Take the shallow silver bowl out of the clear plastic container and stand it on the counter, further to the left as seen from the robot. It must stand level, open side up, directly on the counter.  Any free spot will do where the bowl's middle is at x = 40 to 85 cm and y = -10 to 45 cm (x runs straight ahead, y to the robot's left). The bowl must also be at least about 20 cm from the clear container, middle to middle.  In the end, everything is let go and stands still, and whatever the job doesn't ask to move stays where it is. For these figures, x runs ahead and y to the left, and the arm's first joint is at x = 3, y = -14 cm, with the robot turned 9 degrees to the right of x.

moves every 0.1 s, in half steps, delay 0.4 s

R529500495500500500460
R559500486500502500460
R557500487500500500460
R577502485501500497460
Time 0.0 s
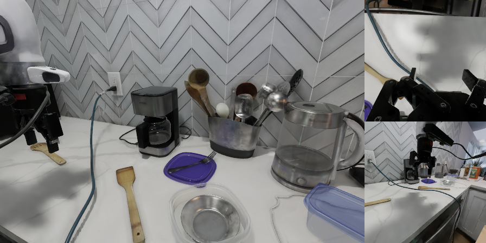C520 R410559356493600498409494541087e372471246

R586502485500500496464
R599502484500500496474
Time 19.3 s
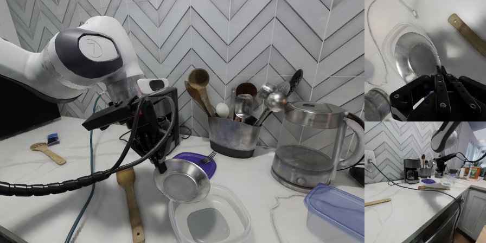C520 R488568343532593481419537544003e391471269

R416500503495502491497
R414500504495502491497
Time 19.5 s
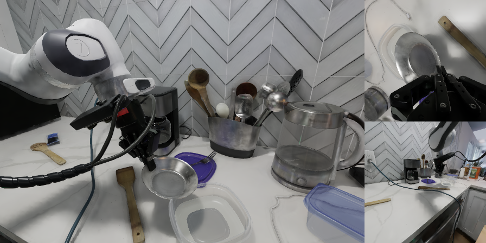C520 R481568345534592481419539544003e389471267

R413500502496502489497
R404502505495502487497
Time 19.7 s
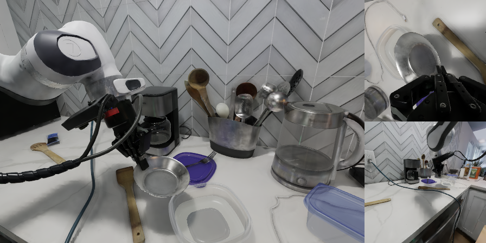C520 R476568346536591479420542544003e387470266

R419502501496500489497
R418502502496500489497
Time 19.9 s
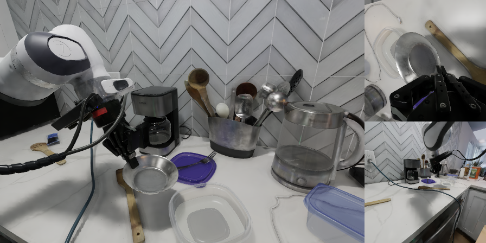C520 R470568348538590478421544543003e386470265

R417502500494502490497
R407504503494502490497
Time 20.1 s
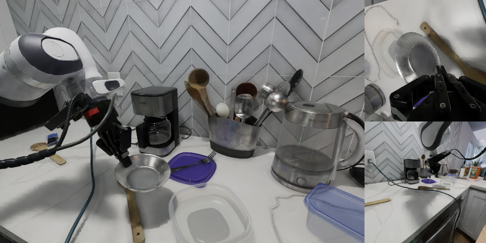C520 R464568350540589477422546543003e384470265

R424504500495502491497
R425506502497500490497
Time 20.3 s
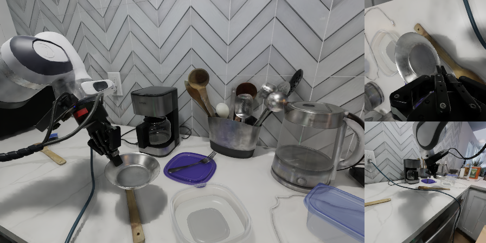C520 R458568352543587476424549542003e383470265

R423508503496502489497
R413512506494502490497
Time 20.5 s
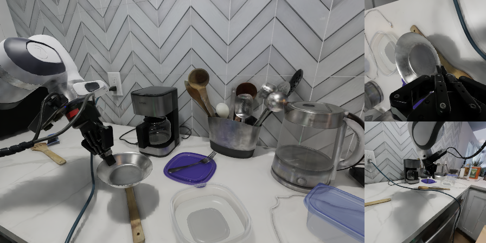C520 R453569353544586475425551541003e382470265

R428510503495502491497
R427514506496502493497
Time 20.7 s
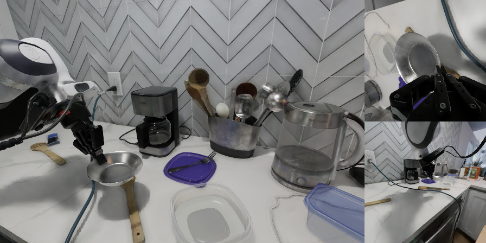C520 R446569355546585474426553541003e381470266

R424516509496502493497
R416518514494502494497
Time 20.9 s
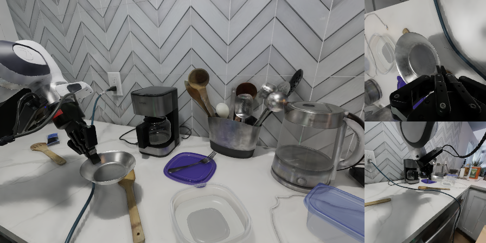C520 R441569356548584473427555540003e380470266

R430514511495502496497
R427518515
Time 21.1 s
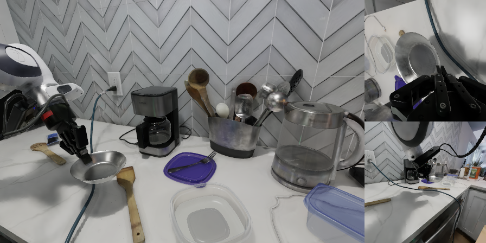C520 R435570358550582473428557540003e380470267

R424520517
R413524518
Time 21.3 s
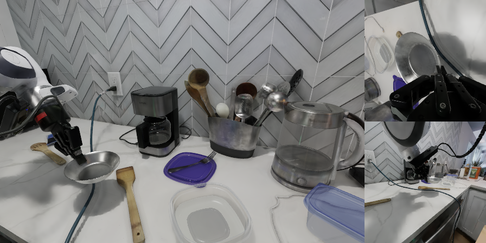C520 R430571359551581473429558539003e379470268

R426520513
R424524512497504502497
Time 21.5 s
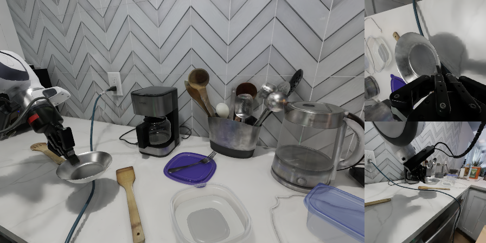C520 R424572360553580472429560538003e379470269

R419530512497506502497
R410534516497506502497
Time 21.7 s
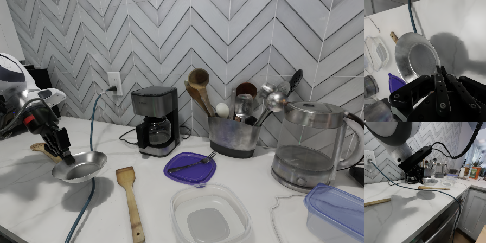C520 R419573362553580473430560538003e378471271

R425530511497506502497
R427538510497504502497
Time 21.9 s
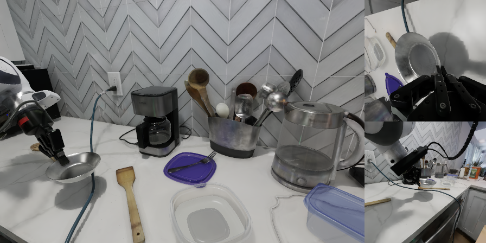C520 R414575364554580473430560538003e378471273

R428544512498506504497
R432544507498506504497
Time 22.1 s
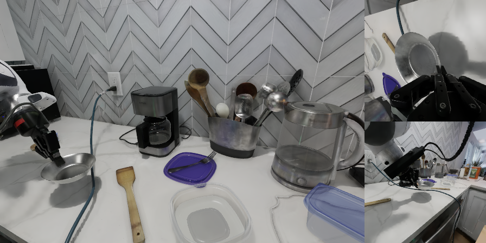C520 R409577366554580473430560538003e378472276

R439554506498506504497
R445562504497504502497
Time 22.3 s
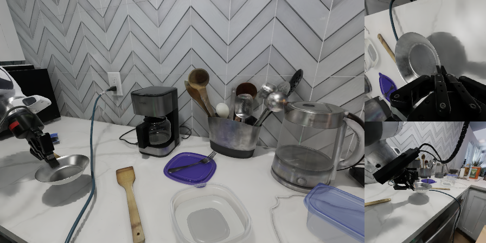C520 R403579367554580473430560538003e378472279

R460558503497504502497
R471552503
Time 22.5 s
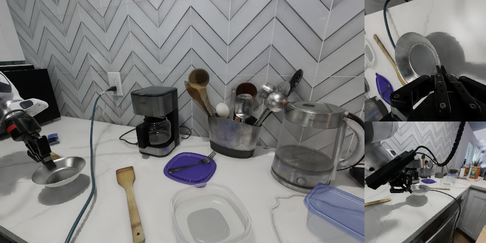C520 R399582369554580473430560538003e378473281

R483536503
R489524502
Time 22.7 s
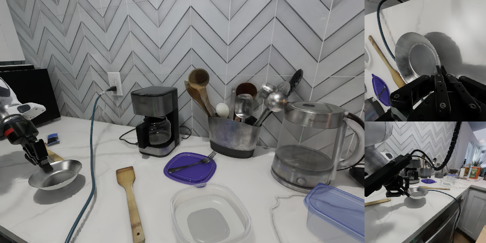C520 R395586370553580472430560539003e378474285

R492514502
R493510500
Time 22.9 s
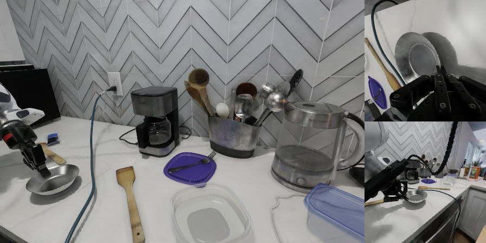C520 R392590370553580471430561538003e378476288

R493510500
R493510500
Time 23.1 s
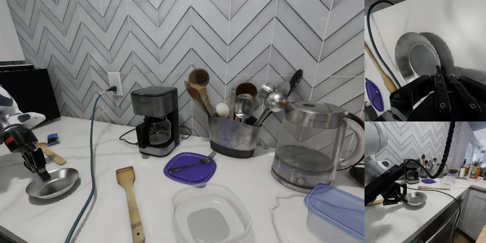C520 R392593370553579470430561538003e378476290

R493510500
R493510500
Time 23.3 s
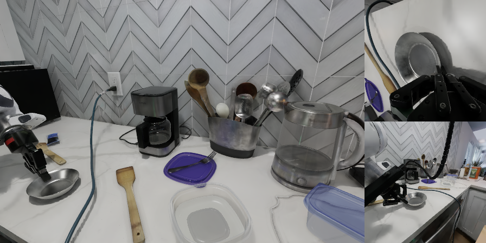C520 R392593370553579470431561539003e379477290

R493510500501500502514
R492508498501500502513
R488500500501500502512
R488486500
R482464506501500502504
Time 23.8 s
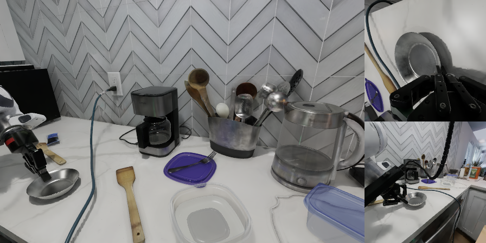C520 R392593370553579470431561539003e379477291

R476444510
R469414511498502501536
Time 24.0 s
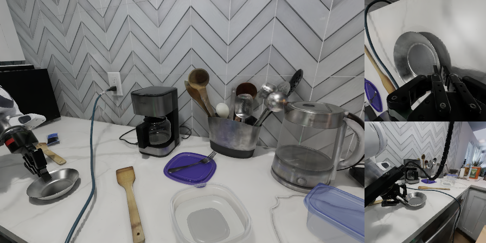C520 R391594370552580470430560539015e379477291

R466392506496502500533
R468378500496502500540
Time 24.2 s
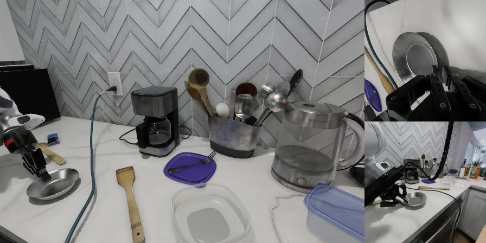C520 R390594371552580471430560539016e378477291

R473376497495500503540
R482394492493500504540
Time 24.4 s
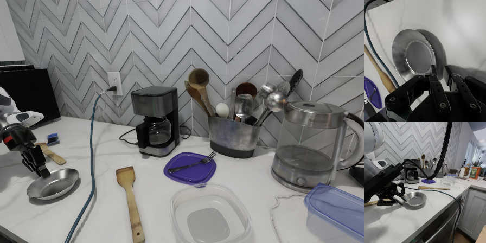C520 R389591373553580472430559539021e378477291

R488412488493498504536
R494442485491498505527
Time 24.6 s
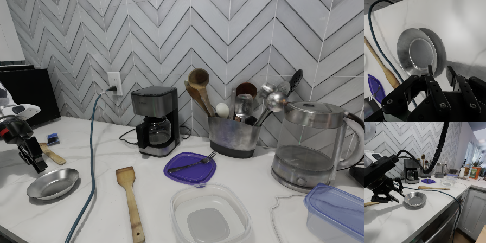C520 R386584375553580472431560541037e377476290

R494464482491498505518
R496478481491498505508
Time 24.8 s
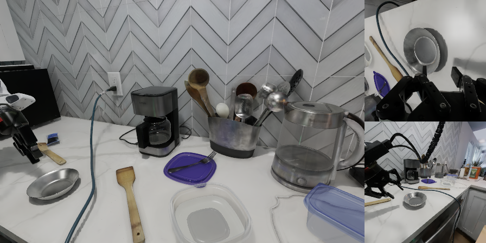C520 R384576376553580473431560541056e377476288

R495484480491498505500
R495484480491498505500
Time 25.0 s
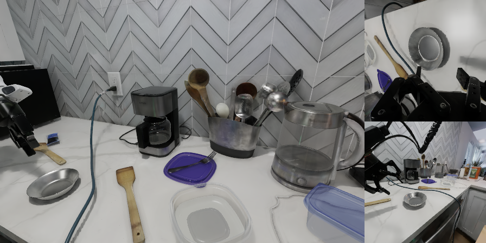C520 R384571376554580473431560542074e376475286

R495484480491500505500
R498484485493500504500
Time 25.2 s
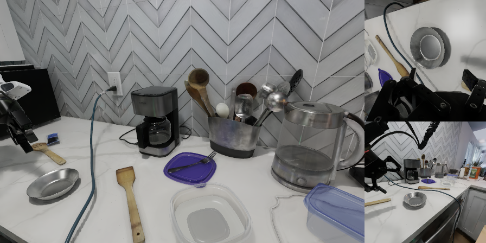C520 R384569377553580473431560542088e376475286

R499486491
R500492496
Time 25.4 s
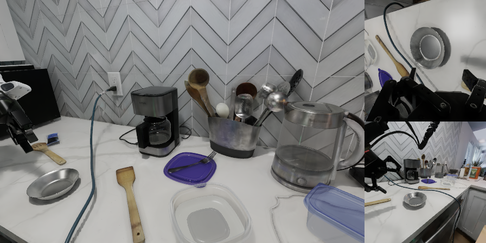C520 R384569376553580473431560541087e376475286

hold
hold
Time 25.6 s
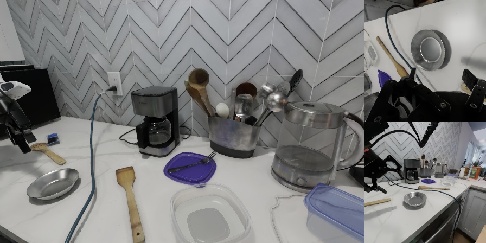C520 R383568375552580471430560540087e376475285

R503504501
R503504501
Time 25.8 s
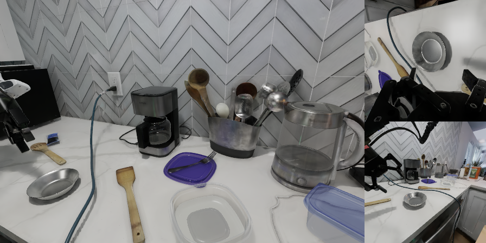C520 R383567374552580470430560539087e376475285

hold
hold
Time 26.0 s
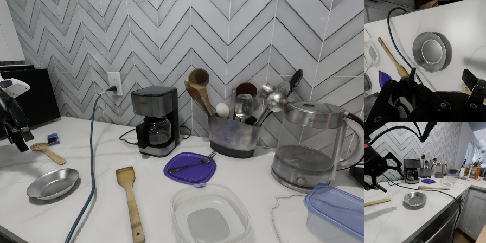C520 R383567374552580470430560539087e376474285

hold
hold
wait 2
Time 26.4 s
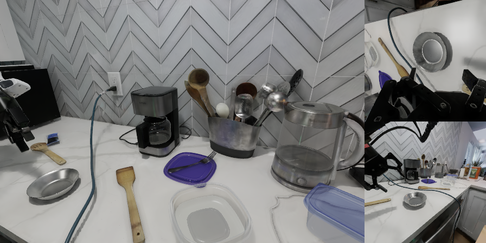C520 R383567374552580470430560539087e376474285

hold
hold
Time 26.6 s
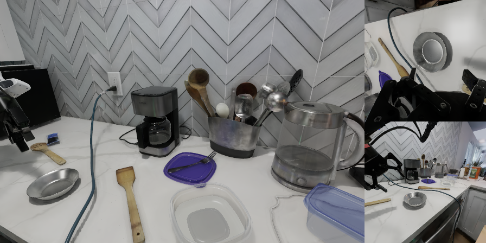C520 R383567374552580470430560539087e376474285

hold
hold
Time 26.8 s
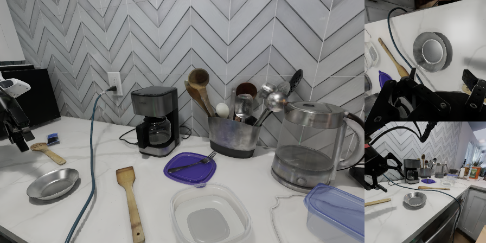C520 R383567374552580470430560539087e376474285

hold
hold
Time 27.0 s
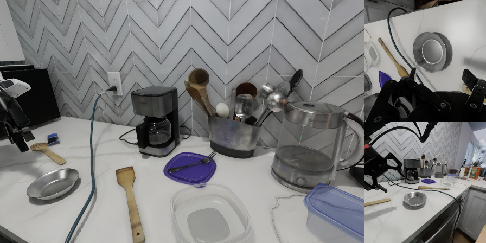C520 R383567374552580470430560539087e376475285

hold
hold
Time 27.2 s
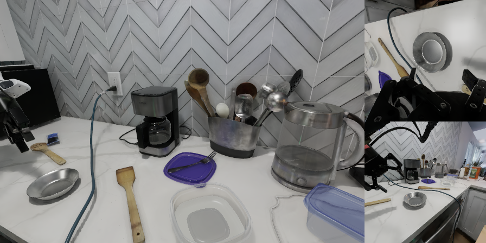C520 R383567374552580470430560539087e376475285

hold
hold
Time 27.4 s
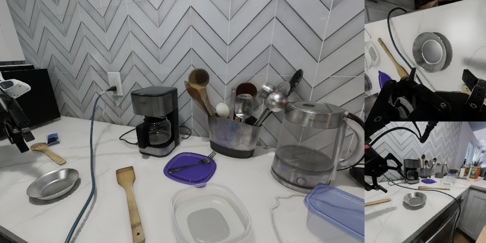C520 R383567374552580470430560539087e376475285

done
